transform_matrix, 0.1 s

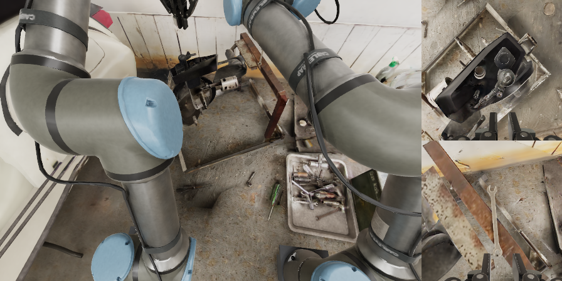R 780 -111 501, 30 -7 -95, -25 -97 0, 26. L 677 181 625, 0 0 -100, 30 95 0, 14. Camera 73 1 943, 48 11 -87, 11 -99 -6
right matrix: 0.921 -0.245 0.304 0.780 -0.234 -0.969 -0.074 -0.111 0.312 -0.003 -0.950 0.501; gripper: 0.026
left matrix: -0.953 0.304 -0.002 0.677 0.304 0.953 0.003 0.181 0.003 0.002 -1.000 0.625; gripper: 0.014

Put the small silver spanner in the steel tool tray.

right matrix: 0.921 -0.245 0.303 0.782 -0.233 -0.970 -0.074 -0.108 0.312 -0.002 -0.950 0.498
left matrix: -0.953 0.303 -0.003 0.677 0.303 0.953 0.003 0.181 0.004 0.001 -1.000 0.625
